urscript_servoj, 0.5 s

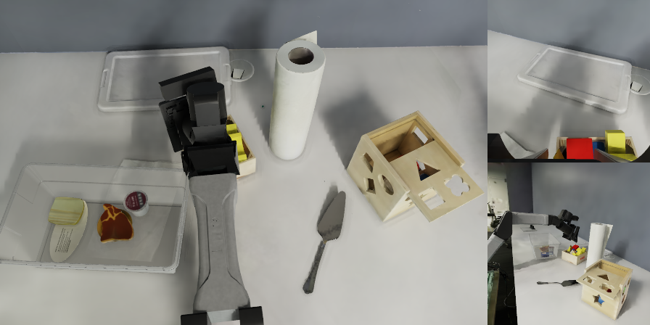R joints 5 129 126 -27 -17 -8, 613 95 128, 80 36 -48, 40 -92 -3, 55. Camera 142 -8 780, 51 0 -86, -2 -100 -1
servoj([0.0815, 2.2510, 2.1917, -0.4631, -0.3033, -0.1374])
rq_move(66)

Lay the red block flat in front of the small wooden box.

servoj([0.0778, 2.2615, 2.2055, -0.4769, -0.3027, -0.1386])
rq_move(65)
